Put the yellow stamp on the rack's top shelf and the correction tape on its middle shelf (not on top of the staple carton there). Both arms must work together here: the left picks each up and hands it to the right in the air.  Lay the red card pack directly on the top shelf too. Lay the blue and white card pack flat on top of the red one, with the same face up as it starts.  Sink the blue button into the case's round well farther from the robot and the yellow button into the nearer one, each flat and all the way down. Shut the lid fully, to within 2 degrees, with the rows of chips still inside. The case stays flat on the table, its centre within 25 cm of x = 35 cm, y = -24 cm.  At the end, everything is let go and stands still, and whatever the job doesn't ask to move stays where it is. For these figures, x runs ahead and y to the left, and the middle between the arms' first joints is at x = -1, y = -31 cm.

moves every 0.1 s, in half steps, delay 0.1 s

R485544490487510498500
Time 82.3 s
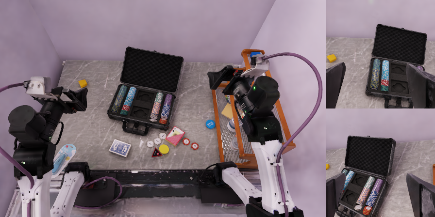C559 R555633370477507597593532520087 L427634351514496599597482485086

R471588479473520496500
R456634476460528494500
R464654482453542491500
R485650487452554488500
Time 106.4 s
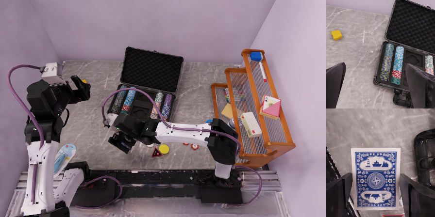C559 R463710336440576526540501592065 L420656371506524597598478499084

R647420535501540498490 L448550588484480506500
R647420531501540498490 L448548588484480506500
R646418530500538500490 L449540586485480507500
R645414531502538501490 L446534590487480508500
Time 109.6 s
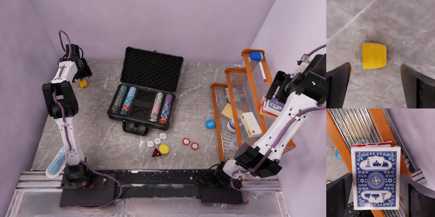C559 R613651354528579555589500454065 L389725436472582550587499549071

R499490512507492497490 L503496500
R499492509507492497490 L503496500
R500494507504494498490 L503496500
R500494503 L503496500
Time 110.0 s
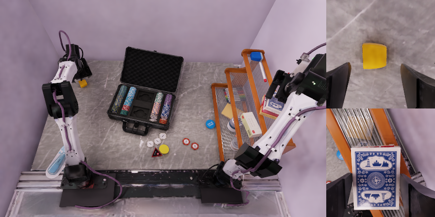C559 R613651355527578557590500457065 L389725436472582550587499550071

L503496500
hold
hold
hold
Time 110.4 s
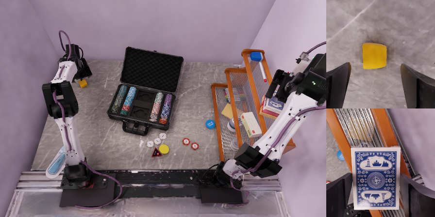C559 R613650356526577558591500459065 L389725436472582550587499550071

R501506496
R499512494
R497518493
R497514493
R501510496
R504510501
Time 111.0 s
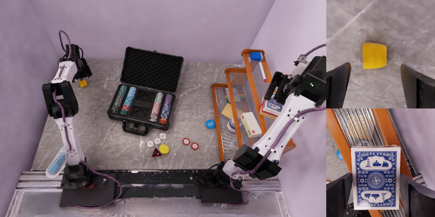C559 R612653355526578558591500459065 L389725435472582550587499550071

R506516502
R504512501
R503506500
L499496502
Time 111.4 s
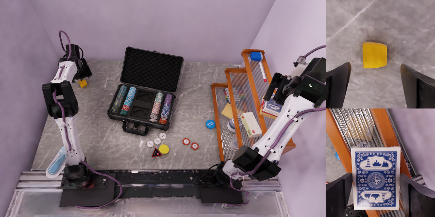C559 R613654356526577558591500458065 L389725435472582550587500550071

R500502497500502500516 L499496502
R498502496500502500516 L499496502
R498504496500502500514 L502496501
R496506495 L502496501
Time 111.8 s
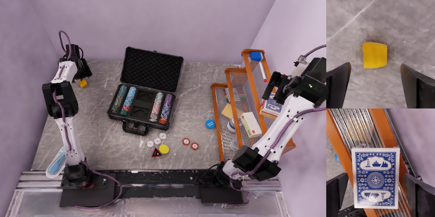C559 R614654356527576559591500458079 L389725435472582550587500550071

R496506495
R500506497
R501506498
R501506498
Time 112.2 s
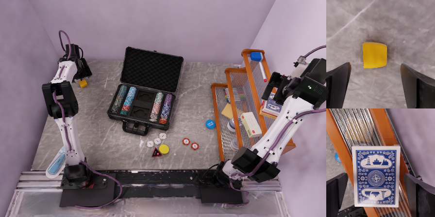C559 R613654356527576559591500458080 L389724435472582550587499550071

R501504498
R501504498
R501504498
R501504498
R501504498
R501504498
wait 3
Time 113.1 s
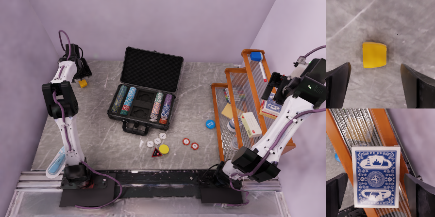C559 R613654356527577558591500458080 L389724435472582550587499549071

hold
hold
L495518507
L490530510
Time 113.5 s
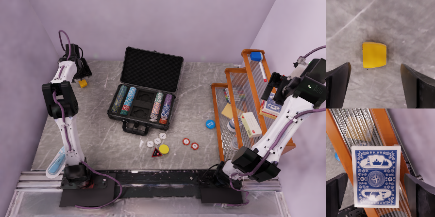C559 R613655356527577558591500458080 L389724435472582550587499549071

L489534512499498502500
L491544509
L493554503
L493562500493498500500
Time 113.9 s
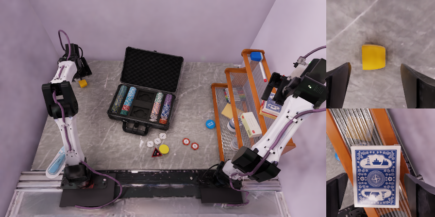C559 R613655356527577558591500458080 L388724437472581552587498549071

L493568495490498500500
L492566494490498500500
L492566494490498500500
L491564499493498500500
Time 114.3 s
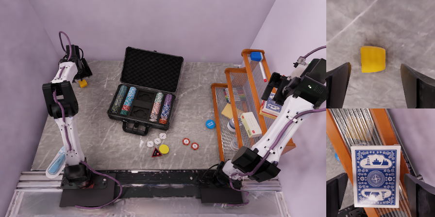C559 R613655356527577558591500458080 L388726437472581552587498549071

L490562503497498500500
L492558504
L494554501
L494546501
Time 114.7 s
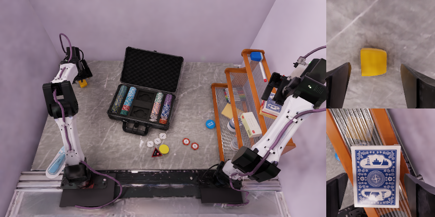C559 R613655356527577558591500458080 L388728437472580552587498550071

L494546501494498501500
L495548497493498500500
L495548497493498500500
L496544495493498500500
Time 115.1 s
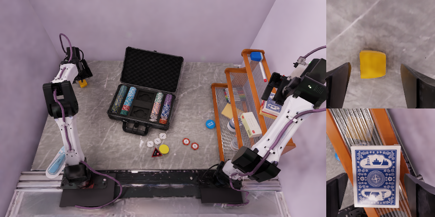C559 R613655356527577558591500458080 L388730438472580553587498550071

L496530495493498500500
L495512497
L496496499
L497490500
